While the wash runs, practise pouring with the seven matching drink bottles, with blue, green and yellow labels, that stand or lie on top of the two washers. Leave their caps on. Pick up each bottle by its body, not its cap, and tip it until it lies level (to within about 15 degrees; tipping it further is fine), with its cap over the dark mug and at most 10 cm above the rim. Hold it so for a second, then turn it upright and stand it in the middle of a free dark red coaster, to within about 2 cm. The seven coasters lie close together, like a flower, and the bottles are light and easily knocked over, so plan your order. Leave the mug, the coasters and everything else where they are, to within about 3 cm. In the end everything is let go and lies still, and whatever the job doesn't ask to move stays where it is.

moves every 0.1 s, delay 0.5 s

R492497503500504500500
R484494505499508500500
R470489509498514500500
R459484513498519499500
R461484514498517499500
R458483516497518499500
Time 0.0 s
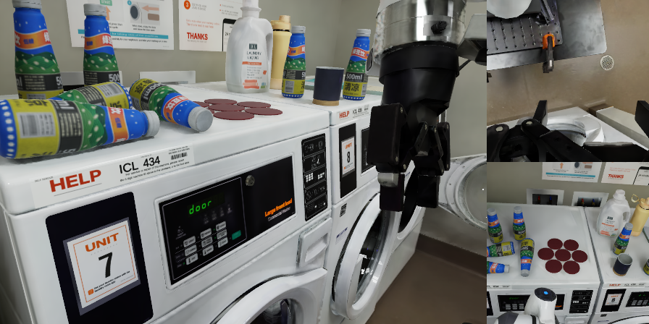C519 R548542334500593464424477440085e638463282

R455483518496519499500
R458483518496519499500
R455483519496519498500
R453482520496520498500
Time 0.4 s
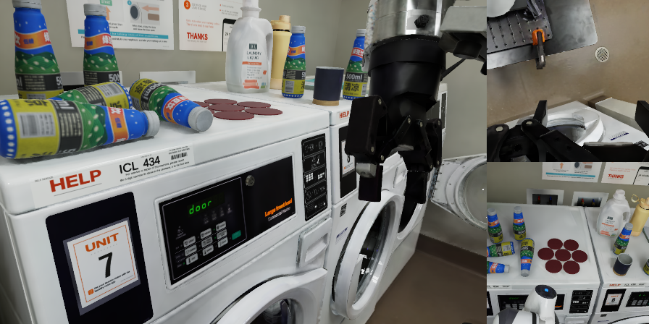C519 R542540335495593464417476449085e636462283

R455483519496519499500
R453482520496520499500
R452482521495520499500
R454483520495519499500
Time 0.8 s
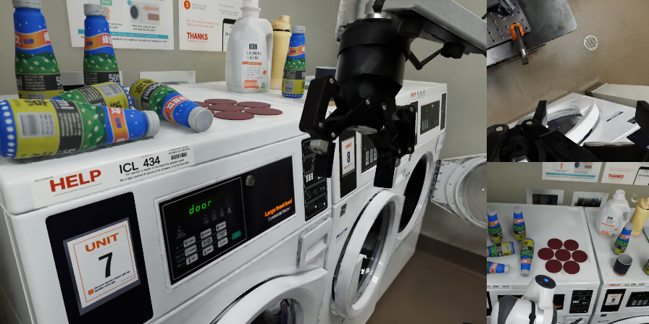C519 R531536339489592462410475464085e630459288

R453483521495519499500
R451483522495520499500
R453483521495519499500
R452482522494519500500
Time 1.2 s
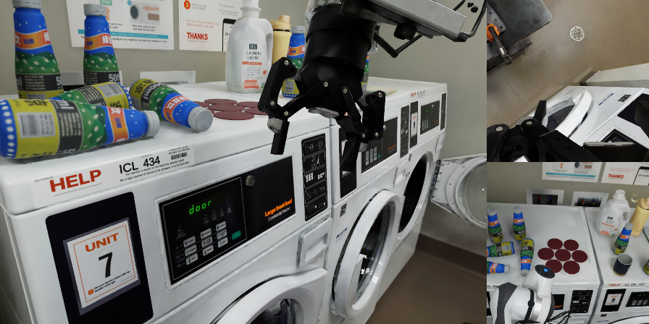C519 R519533343483591462405474482085e623456292

R451482522494520500500
R452482522494519500500
R451483523493519500500
R449483523493519500500
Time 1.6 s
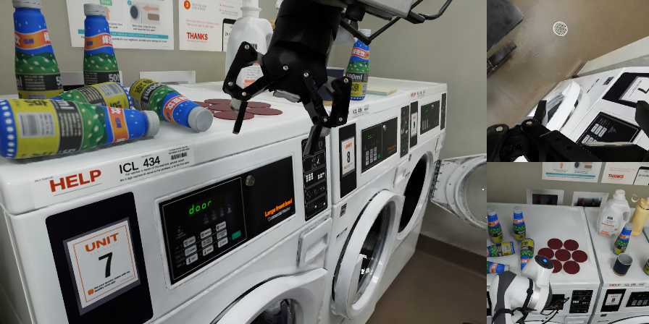C519 R508529348476590462403475501085e616455297

R450483524493519500500
R449483524492519500500
R448483525492519501500
R449483525492519501500
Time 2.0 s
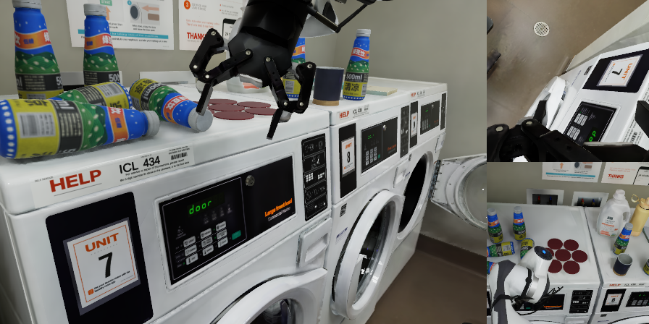C519 R496525353469588463405475519085e609454303

R449484525492518501500
R452485524492517501500
R456486521492515501500
R465489517494512501500
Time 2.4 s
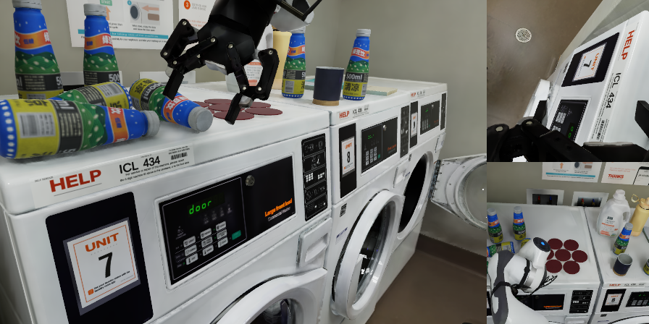C519 R483522359463586465410476537085e602455308

R469490514494510501500
R473490512495508502500
R475490510495507502500
R478491509496507502500
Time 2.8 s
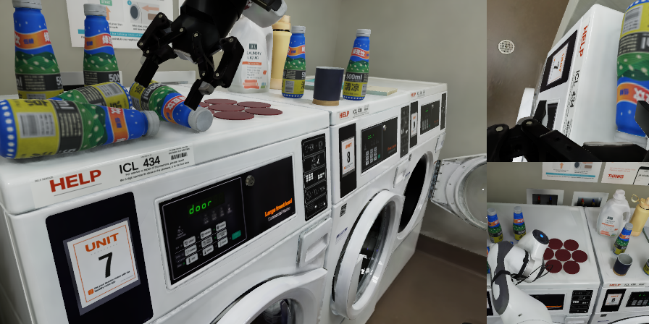C519 R471519365456583466418478553085e596456314

R480491508496506501500
R483492506497505501500
R483492506497505501500
R483492506497505501500
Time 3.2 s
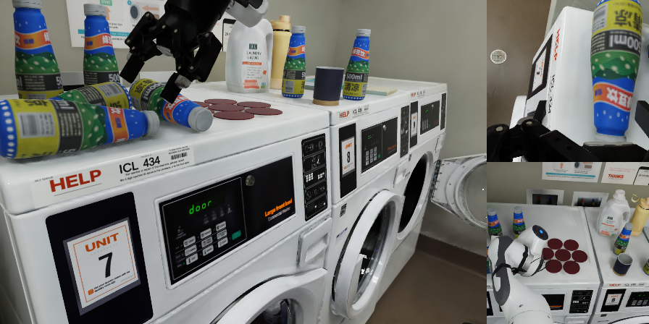C519 R464518369453582467423480561085e591458318

R483492506497505501500
R485493505497504501500
R487494503498503501500
R489494502498502501500
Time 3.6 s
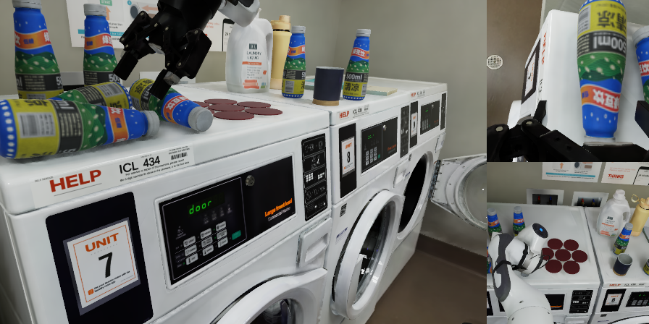C519 R461517370451581467426481564085e589459320

R491494501498502501500
R491494501498502501500
R492494501498502501500
R493495501
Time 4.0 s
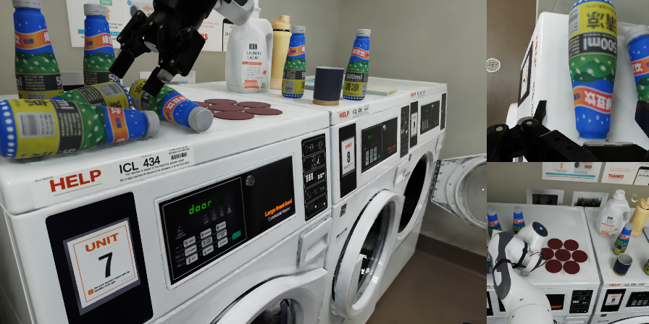C519 R458516372450581468428482567085e588459321

R495496500
R497498500
hold
hold
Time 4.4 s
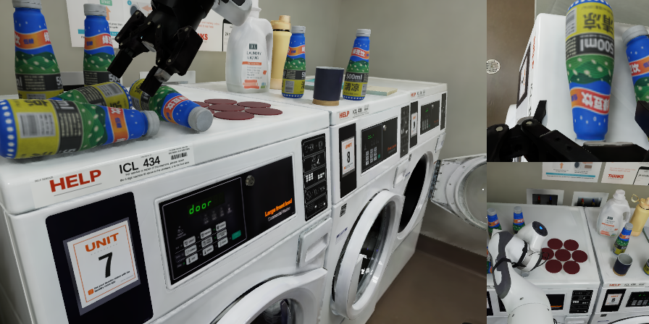C519 R457516372450580468428482568085e587459322

hold
hold
hold
hold
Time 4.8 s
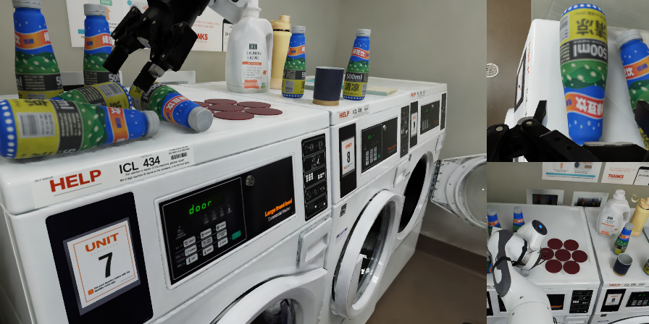C519 R456515372449579467429483569085e586460322

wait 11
R496508497
R491516495
R483528492
R476538490
R477535493
R477534493
R479532494
R481528495
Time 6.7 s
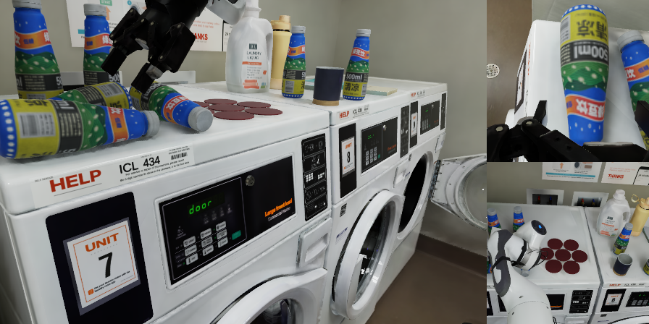C519 R455516371449580467429483568085e585460323

R484525496
R487519497
R490515499
R493510500
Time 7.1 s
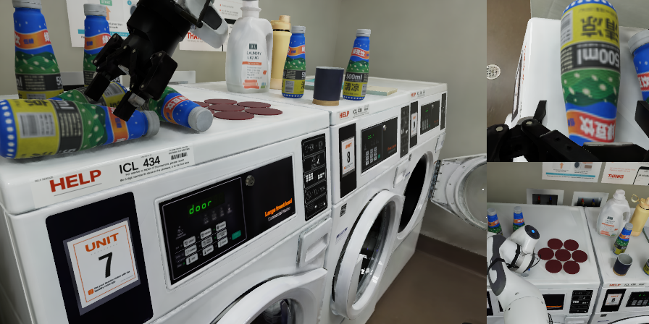C519 R449525368450580466428485568085e582462324

R495507501
R496505502
R497504502
R497504502
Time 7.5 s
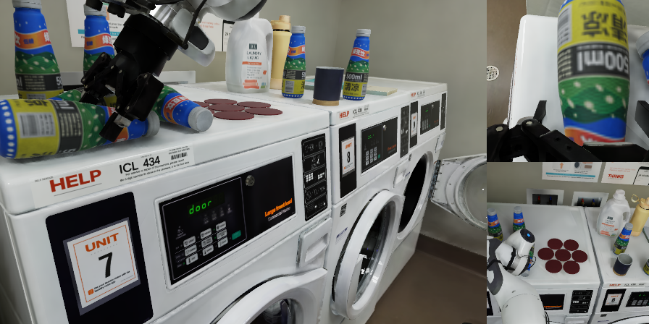C519 R445532366450580466429485568085e579463325

R497504501
R498504500
R499502500
hold
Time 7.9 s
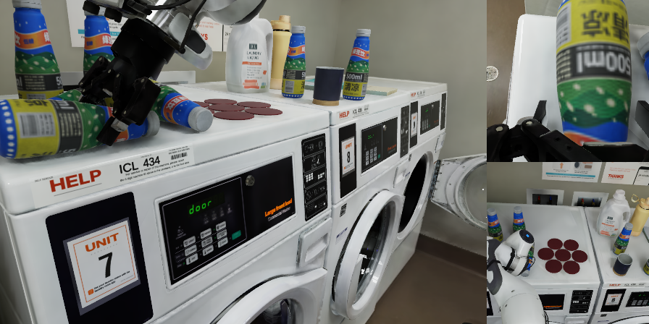C519 R445533366450580466429485569085e578464326

hold
R500499501500500500460
R501499501500500500460
R501499501500500500460
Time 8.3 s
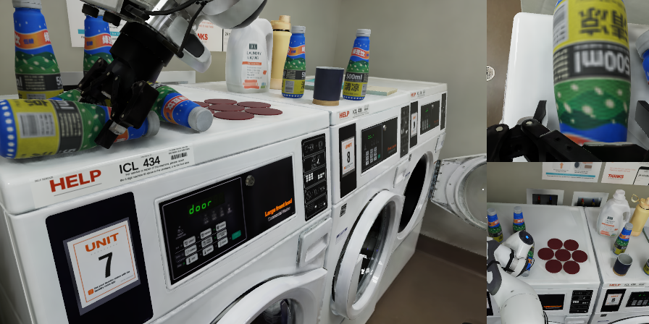C519 R444534366449580467429483569085e578464325

R501499501500500500460
R501499500500500500460
R501499500500500500460
R501499500500500500460
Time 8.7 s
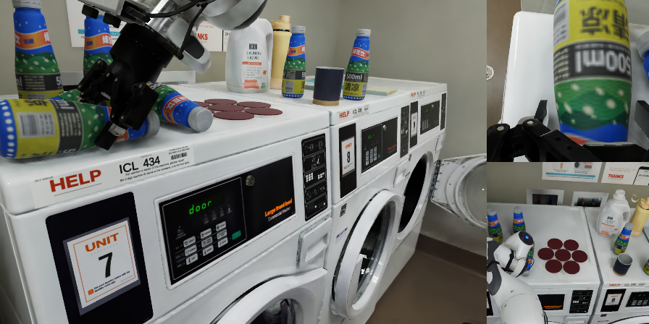C519 R444534366449580467429483569079e578464325

R501499500500500500460
R501499500
R501499500
R501499500
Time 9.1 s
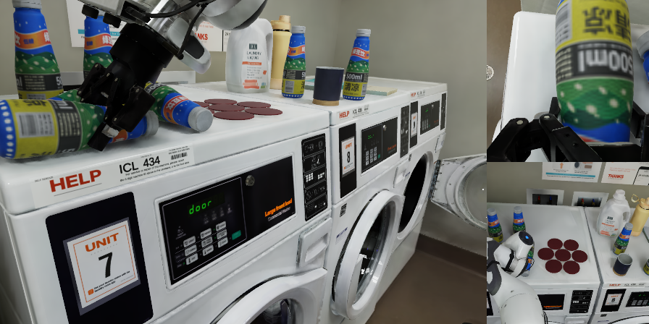C519 R444534366449580467429483568062e578464325

R501499500
R501492500
R501485500
R501472500
R500460500
R501466499
R501477499
R502490499498501497490
R502498500498501496490
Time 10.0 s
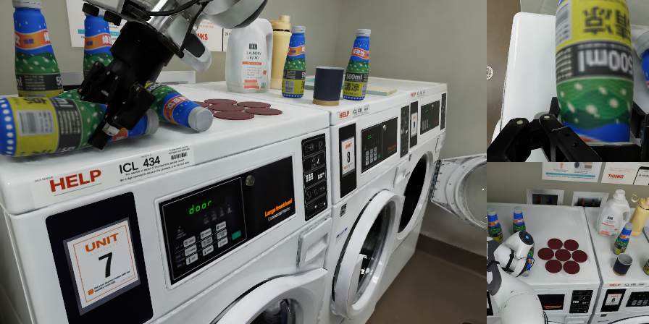C519 R444533366448579468429482568062e579463325

R501500500498501496490
R501500500498502497490
R500499501499501497490
R499500502
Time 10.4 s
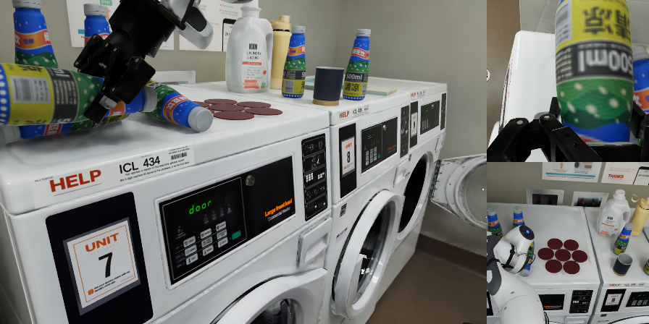C519 R443524366447578468429480568062e580462324

R498500502
R497501502
R498502501
R499501501
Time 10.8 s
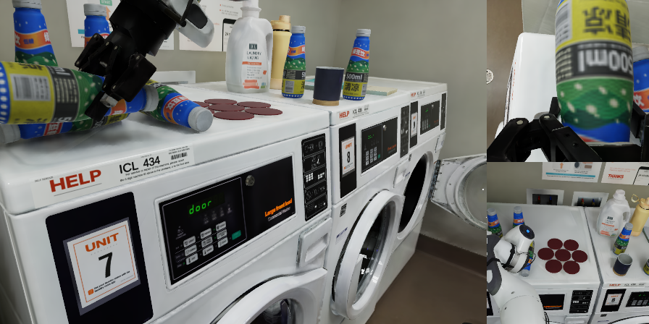C519 R444523365448579467429482569062e580462324

R499500500
hold
hold
hold
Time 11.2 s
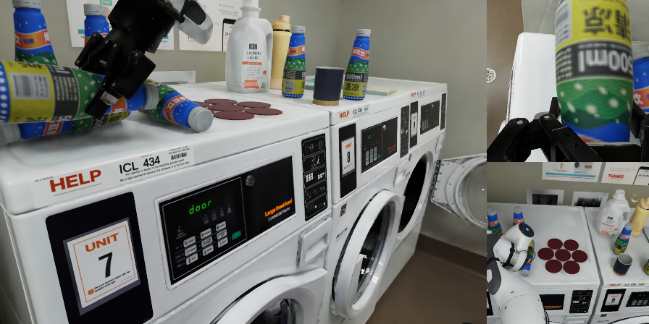C519 R444523366449579467429483569062e580463325

hold
hold
R507496507501500500490
R513491515502500500490
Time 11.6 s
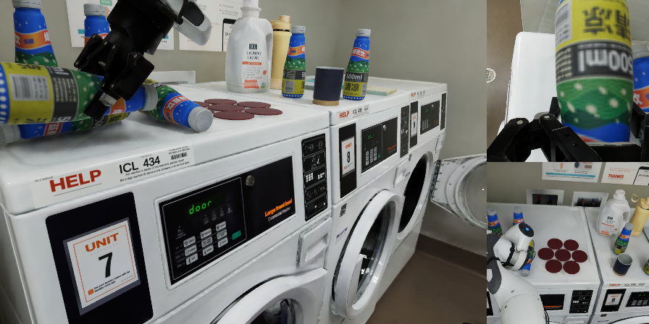C519 R444523366449579467429483569062e579463325

R521485526503501500490
R527481534503501500490
R530479536504500501490
R531480536504500501490
R531482535504499501490
R532483535504499501490
R524488526504498501490
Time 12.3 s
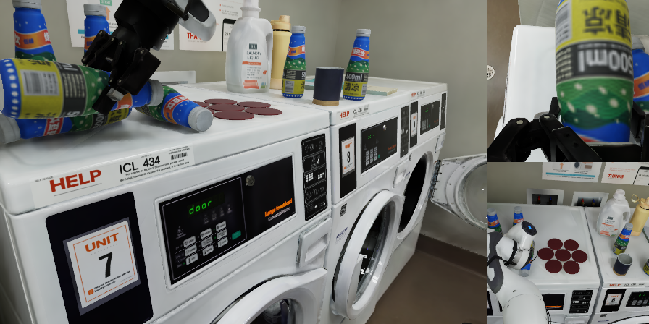C519 R446522371449580468430483569062e580463326

R524489526504498502490
R525489528504498502490
R529488532504499502490
R524490526504499501490
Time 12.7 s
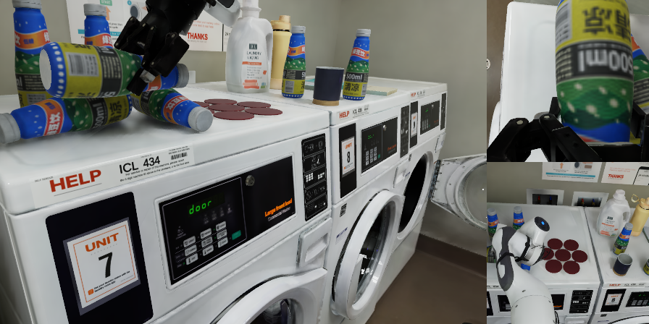C519 R454516382449581472432481570062e582462327

R526490527504499501490
R526491528504498501490
R529490533504498502490
R524492527503498502490
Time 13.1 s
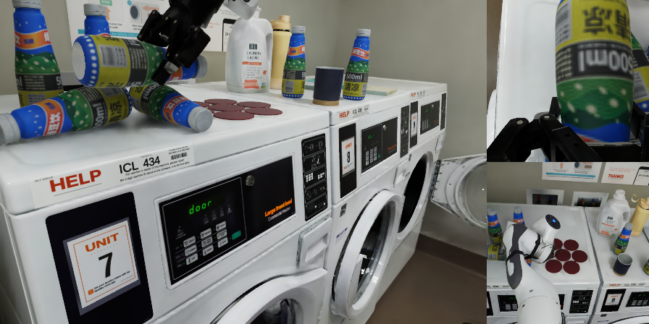C519 R461513392448582474432479570062e584462328

R524492528504498502490
R524493530504498502490
R526493534504499502490
R521495528503498502490
